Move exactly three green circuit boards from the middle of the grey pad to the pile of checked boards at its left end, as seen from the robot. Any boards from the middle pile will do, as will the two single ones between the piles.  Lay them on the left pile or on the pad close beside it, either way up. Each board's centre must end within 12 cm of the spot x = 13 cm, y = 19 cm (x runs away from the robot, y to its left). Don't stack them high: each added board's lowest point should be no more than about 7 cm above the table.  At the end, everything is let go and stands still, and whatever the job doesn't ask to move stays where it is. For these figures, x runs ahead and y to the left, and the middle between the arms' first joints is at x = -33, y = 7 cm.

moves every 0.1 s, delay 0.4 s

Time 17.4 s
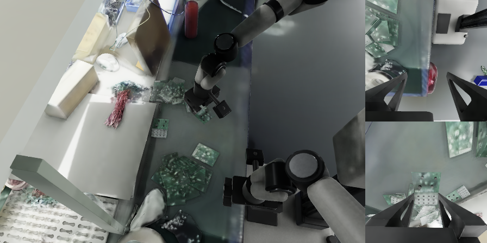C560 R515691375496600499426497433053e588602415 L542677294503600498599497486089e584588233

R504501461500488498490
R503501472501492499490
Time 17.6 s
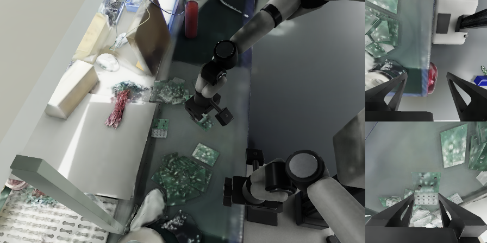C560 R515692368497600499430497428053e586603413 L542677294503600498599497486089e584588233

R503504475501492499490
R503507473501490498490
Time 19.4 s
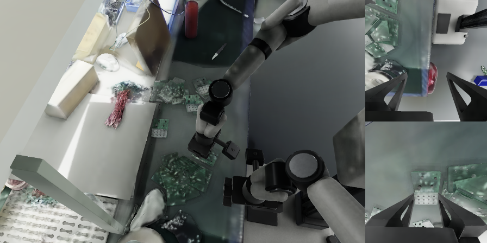C560 R517703342500600500450500413053e576614398 L542677294503600498599497486089e584588233

R501502501
R500502501
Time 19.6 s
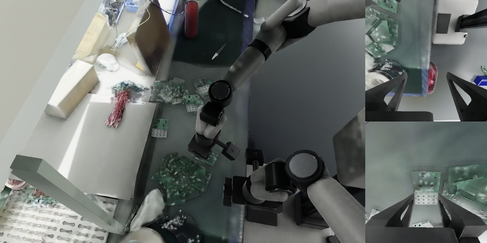C560 R517704342500600500450500413053e576614398 L542677294503600498599497486089e584588233

hold
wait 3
R500500499500500500514
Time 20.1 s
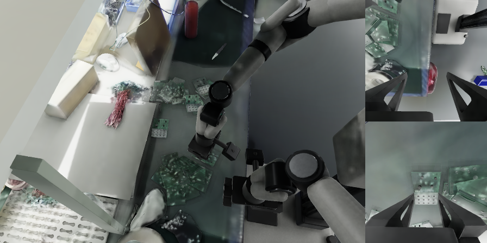C560 R517704342500600500450500413053e576614398 L542677294503600498599497486089e584588233

R500500499500500500513
R500478504500500500511
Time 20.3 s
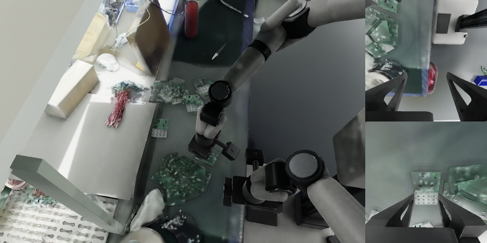C560 R517705342500600500450500413053e576615398 L542677294503600498599497486089e584588233

R501456510
R498460524500506501500
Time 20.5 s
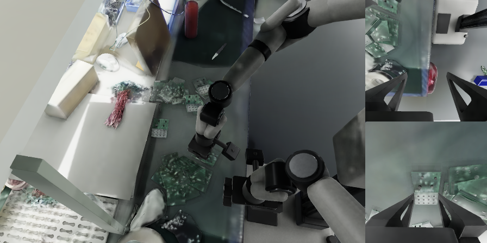C560 R517705342500600500450500413054e576615398 L542677294503600498599497486089e584588233

R495479537501512501500
R501496544501514499500
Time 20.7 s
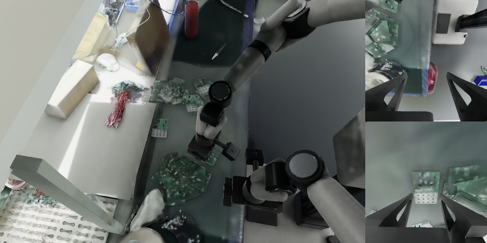C560 R517704342501600500450500413063e577614399 L542677294503600498599497486089e584588233

R504500543501512499500
R504499538500511500500
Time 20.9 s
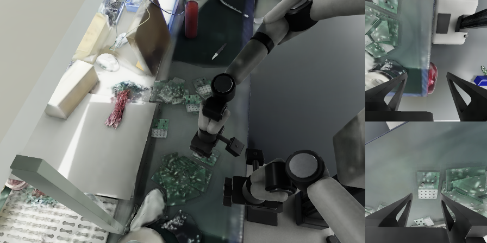C560 R518696343501600499450500413063e578610402 L542677294503600498599497486089e584588233

R503499525500507500500
R502499526500507500500
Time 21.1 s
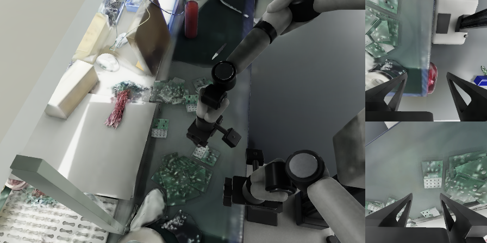C560 R517693351500600500443500418063e580606406 L542677294503600498599497486089e584588233

R502498528499509500500
R502498538500512500500
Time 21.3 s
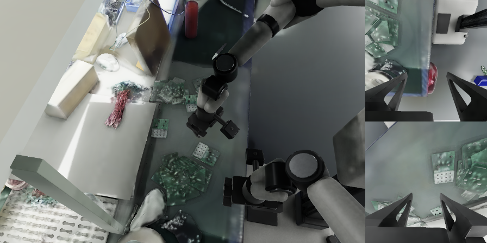C560 R518693359501600500436501423063e583605410 L542677294503600498599497486089e584588233

R501499528500508500500
R501498525499507500500
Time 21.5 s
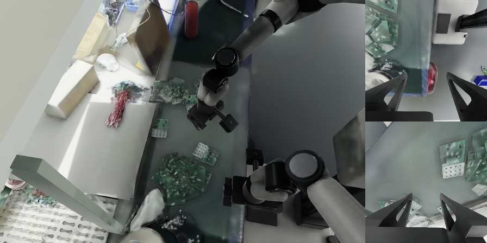C560 R518694364501600501433501426063e585604412 L542677294503600498599497486089e584588233

R500497528499509500500
R502498540500512500500
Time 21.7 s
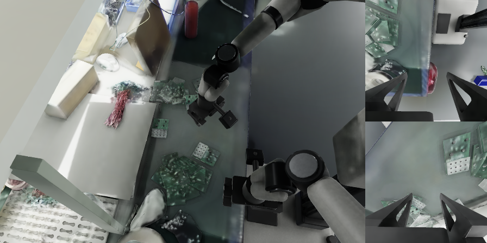C560 R519694370501600500428501430063e587603414 L542677294503600498599497486089e584588233

R502500528500508500500
R501500528500508500500
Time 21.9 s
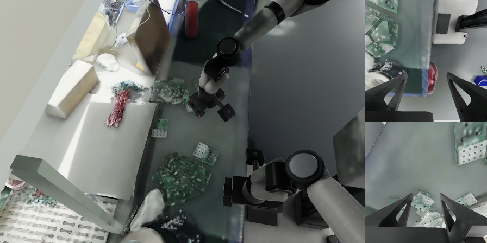C560 R519694376501600501424501434063e589602416 L542677294503600498599497486089e584588233

R501499530499510500500
R502499538500512500500
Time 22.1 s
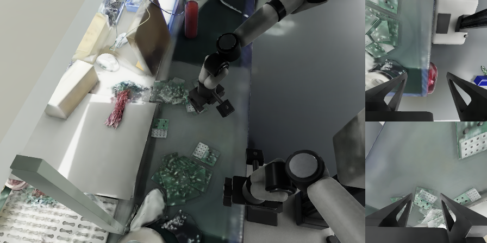C560 R520693381501600500421501439063e591601418 L542677294503600498599497486089e584588233

R502500532501509500500
R501500523500507500500
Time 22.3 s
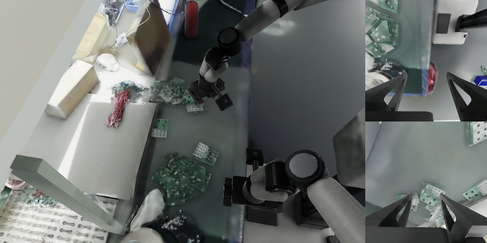C560 R520694387501600500418501443063e593600419 L542677294503600498599497486089e584588233

R500499518499506500500
R501499519499506500500
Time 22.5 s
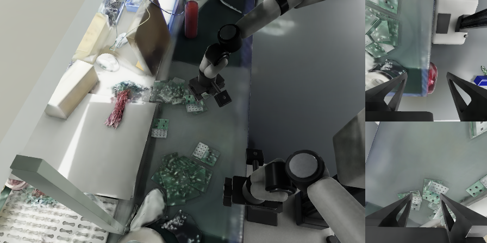C560 R520694392501600500415500448063e595600421 L542677294503600498599497486089e584588233

R502499519500506500500
R501499514499504500500
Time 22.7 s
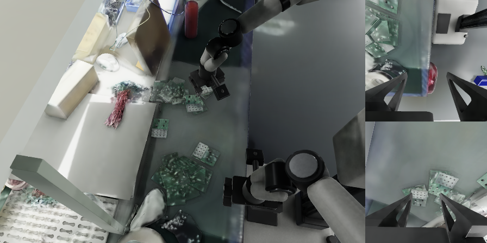C560 R521694398501600501412501453063e596599422 L542677294503600498599497486089e584588233

R500499511499504500500
R500499510500503500500
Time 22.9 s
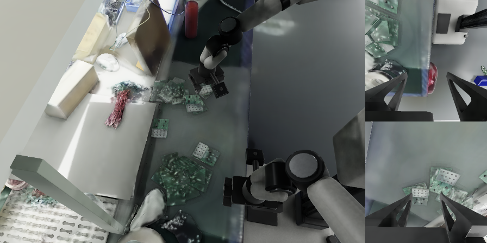C560 R521694401500600500410501456063e597599422 L542677294503600498599497486089e584588233

R501499508500503500500
R500499508
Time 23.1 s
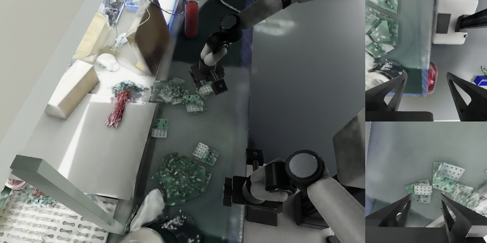C560 R521694404501600500409501459063e598599423 L542677294503600498599497486089e584588233

R500498509500503500500
R500498509499503500500
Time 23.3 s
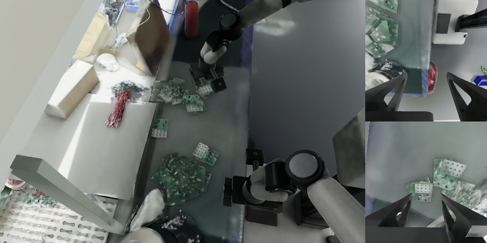C560 R521694406501600500408501460063e598599423 L542677294503600498599497486089e584588233

R501499507
R501499505
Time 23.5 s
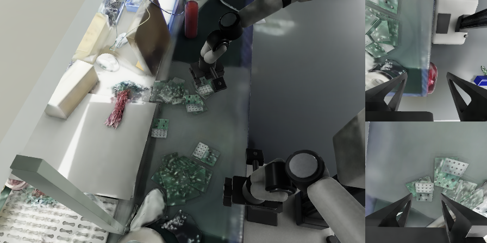C560 R521694407501600500408501461063e598599423 L542677294503600498599497486089e584588233

R501499502
hold
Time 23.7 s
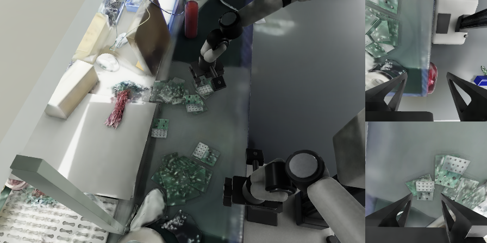C560 R521694408501600500408501462063e598599423 L542677294503600498599497486089e584588233

hold
hold
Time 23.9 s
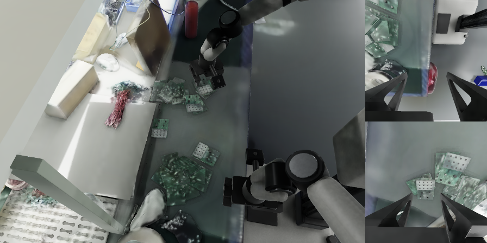C560 R521694409500600500407500463063e598599423 L542677294503600498599497486089e584588233

R500499502
hold
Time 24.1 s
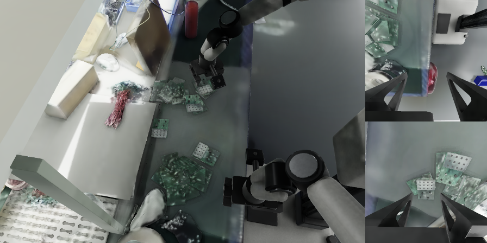C560 R521694409501600500407501463063e599599423 L542677294503600498599497486089e584588233

hold
hold
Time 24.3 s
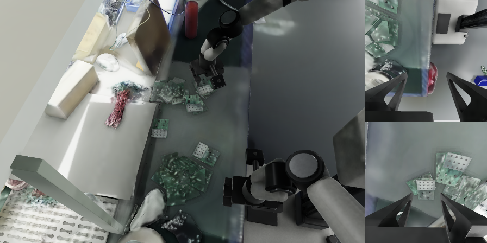C560 R521694409501600500407500463063e599599423 L542677294503600498599497486089e584588233

R500509501500501500510
R499516501500501500510
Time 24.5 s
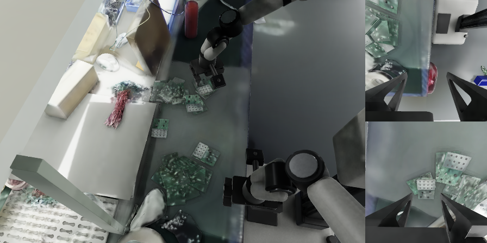C560 R521694409501600500407500463063e599599424 L542677294503600498599497486089e584588233

R500519499501500499506
R499516495
R497511495
R497509498
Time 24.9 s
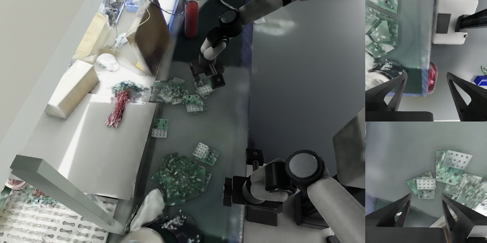C560 R521695411500600499406500465069e599600423 L542677294503600498599497486089e584588233

R498507498
R498506497
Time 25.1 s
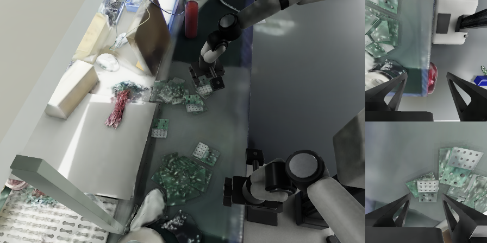C560 R522699411501600500406501465071e598602423 L542677294503600498599497486089e584588233

R498506497
R498506498
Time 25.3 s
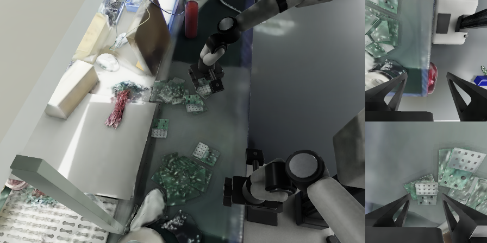C560 R521701410501600500406501465071e597603422 L542677294503600498599497486089e584588233

R498506498
R498504497
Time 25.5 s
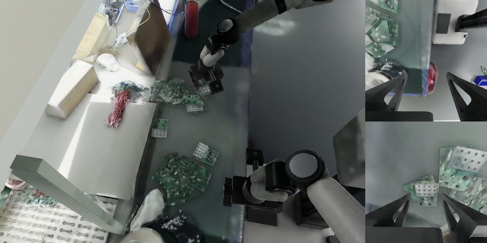C560 R521703410501600500406501465071e597604422 L542677294503600498599497486089e584588233

R498502497
R498500497
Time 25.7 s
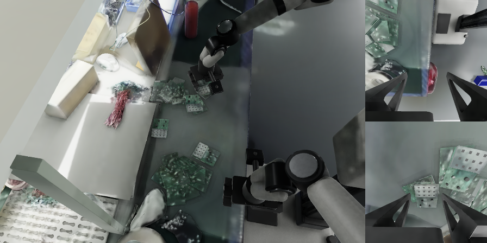C560 R521704410501600500406501465071e596605422 L542677294503600498599497486089e584588233

R498500498
R498500498
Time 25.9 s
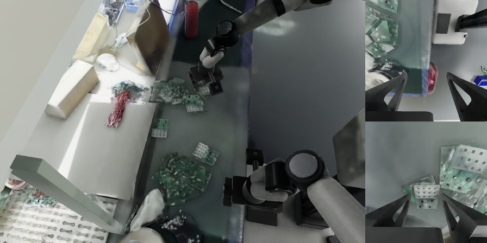C560 R521705411501600500406501465071e596605422 L542677294503600498599497486089e584588233

R498500497
R499500498
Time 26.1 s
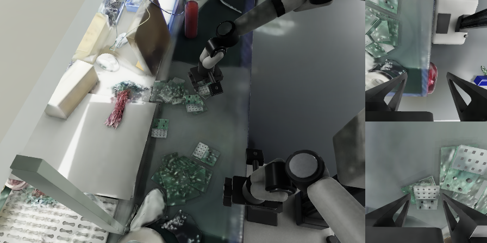C560 R521705410501600500406501465071e596606422 L542677294503600498599497486089e584588233

hold
hold
hold
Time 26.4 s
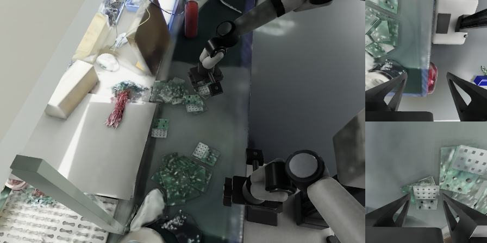C560 R521705410501600500406501465071e596606422 L542677294503600498599497486089e584588233

R500500499500500500468
R500500499500500500468
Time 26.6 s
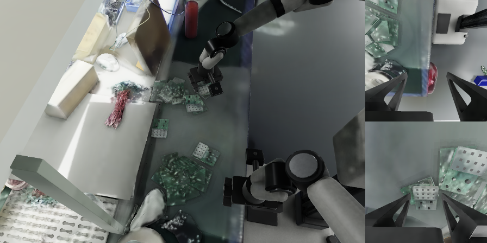C560 R521705410501600500407501465071e596606421 L542677294503600498599497486089e584588233

R500500499500500500480
R500500500500500500487
R500500500500500500487
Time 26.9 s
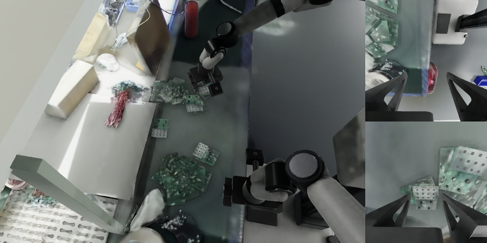C560 R521705410501600500407501464066e596606421 L542677294503600498599497486089e584588233

R500500500500500500487
R500476496
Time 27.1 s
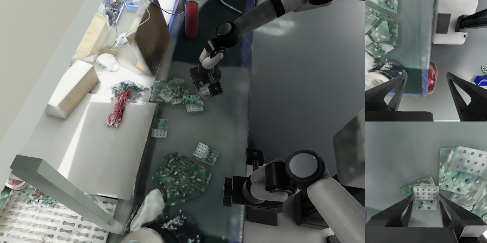C560 R521705410501600500407501464053e596606421 L542677294503600498599497486089e584588233

R500453493
R498456482500495501490
R497475476501491502490
R504494479500493499490
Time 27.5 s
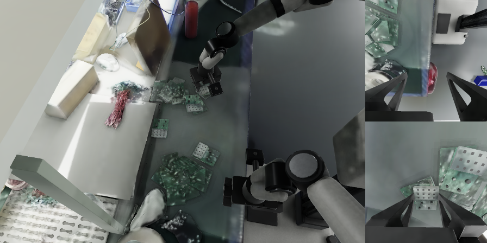C560 R521704409501600500407501464053e596605422 L542677294503600498599497486089e584588233

R506501474500492498490
R502499469500491500490
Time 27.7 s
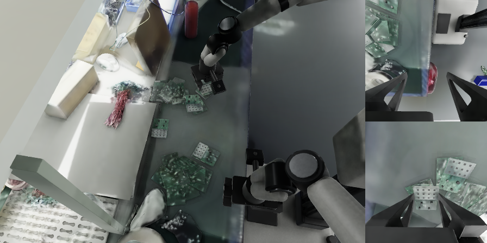C560 R521696406501600499407500462053e598601423 L542677294503600498599497486089e584588233

R502499460500489500490
R501499470500492500490
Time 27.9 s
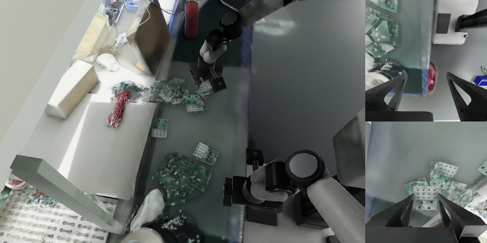C560 R520691402499600499410499457053e598598423 L542677294503600498599497486089e584588233

R500498474501493500490
R501498471501492500490
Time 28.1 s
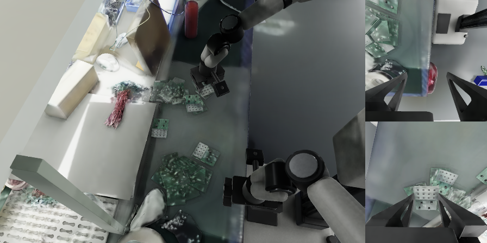C560 R521692398500600499412500453053e597598422 L542677294503600498599497486089e584588233

R502499461500489500490
R501498469500492500490
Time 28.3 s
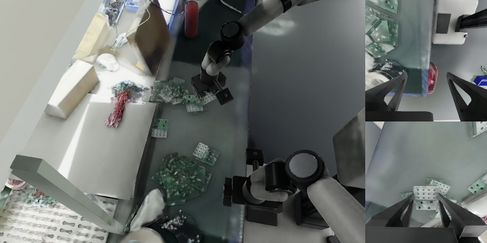C560 R521692389500600499415500447053e596599421 L542677294503600498599497486089e584588233

R501499473501493500490
R501499470501491500490
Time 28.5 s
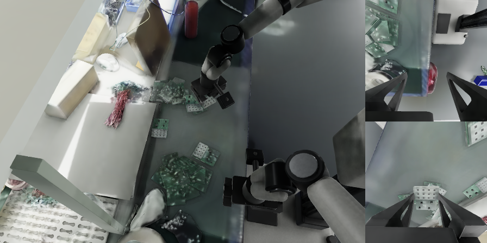C560 R521692385500600500418500443053e594600420 L542677294503600498599497486089e584588233

R503499461500489499490
R502498469500492500490
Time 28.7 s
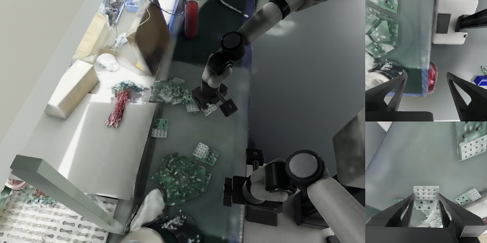C560 R522692377500600499422499438053e592601419 L542677294503600498599497486089e584588233

R502498471500492500490
R502499469501491500490
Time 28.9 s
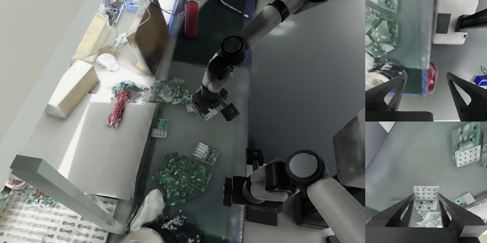C560 R522693373500600500425500434053e590601417 L542677294503600498599497486089e584588233

R502499462500489500490
R503499472500491499490
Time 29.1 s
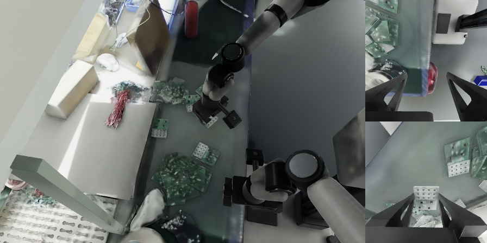C560 R522693366500600499429500429053e588603415 L542677294503600498599497486089e584588233

R502501475501490499490
R501503477502488500490
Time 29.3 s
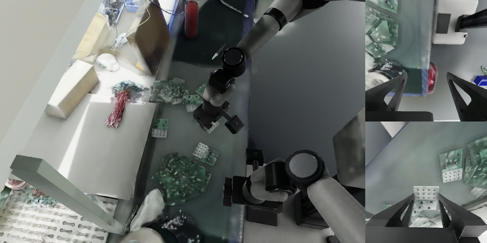C560 R522692360500600499433500426053e586604413 L542677294503600498599497486089e584588233

R502502476501489500490
R502508483500495499490
